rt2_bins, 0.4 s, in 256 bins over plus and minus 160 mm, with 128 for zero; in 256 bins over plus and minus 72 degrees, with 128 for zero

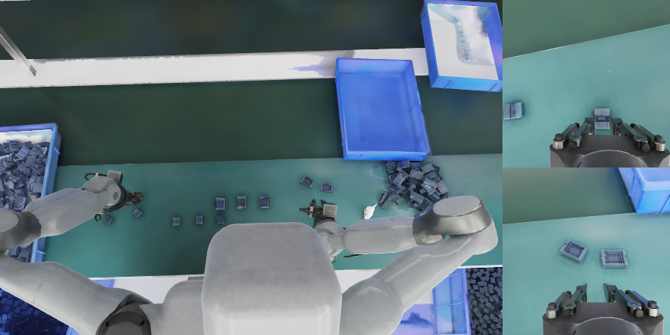R 424 -272 25, 64 -7 -76, -10 -99 0, 27. L 463 380 24, 34 -8 -94, -21 -98 1, 23. Camera -16 -14 1302, 41 -2 -91, -3 -100 0

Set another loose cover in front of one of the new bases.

0 136 113 146 128 129 127 65 117 85 146 128 128 131 255
